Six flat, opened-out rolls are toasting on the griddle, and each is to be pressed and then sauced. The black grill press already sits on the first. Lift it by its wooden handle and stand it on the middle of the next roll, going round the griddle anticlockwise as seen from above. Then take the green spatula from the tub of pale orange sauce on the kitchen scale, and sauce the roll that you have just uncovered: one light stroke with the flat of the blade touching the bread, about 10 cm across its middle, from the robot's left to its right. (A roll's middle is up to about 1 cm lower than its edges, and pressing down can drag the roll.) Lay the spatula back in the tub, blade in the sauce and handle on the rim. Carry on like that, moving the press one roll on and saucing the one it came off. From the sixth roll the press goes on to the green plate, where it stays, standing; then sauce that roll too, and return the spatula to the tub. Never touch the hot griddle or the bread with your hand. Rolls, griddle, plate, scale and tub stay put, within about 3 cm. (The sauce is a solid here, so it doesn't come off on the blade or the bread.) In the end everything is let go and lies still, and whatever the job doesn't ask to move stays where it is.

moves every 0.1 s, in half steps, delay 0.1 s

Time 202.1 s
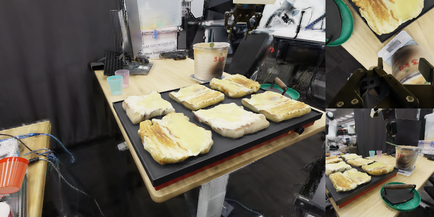C529 R569531466499598520402495519063e603439341

R370470549502508486500
R410510541500508486500
R448538534500508486500
R484536522498508487500
R504520513498506489500
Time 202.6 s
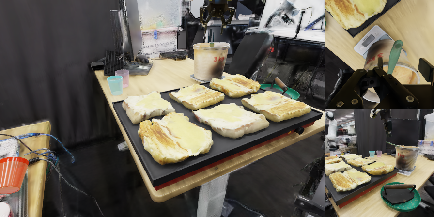C529 R550532472501598522402497519063e595447346

R509500506499506492500
R512488502499506494500
R514486500499506494500
R514488498499506494500
R515492496497506493500
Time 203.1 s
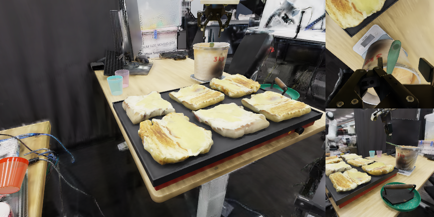C529 R550533473502597522402497520063e593449348

R513496496499504494500
R509498497
R504500499
hold
hold
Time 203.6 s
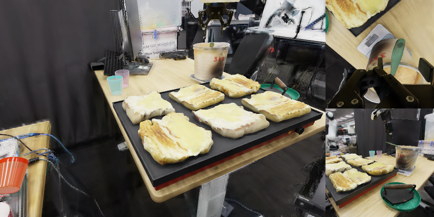C529 R551532473505597522402500522063e593449348

hold
hold
hold
hold
hold
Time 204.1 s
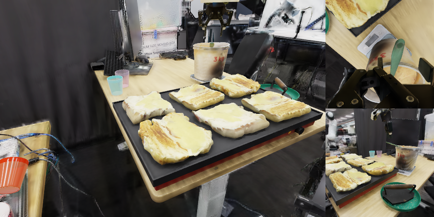C529 R551532473505597522402500522063e593449348

hold
R501522508
R501544516500504500500
R503562521
R502570527
R499566530503502505493
R495560532503500507493
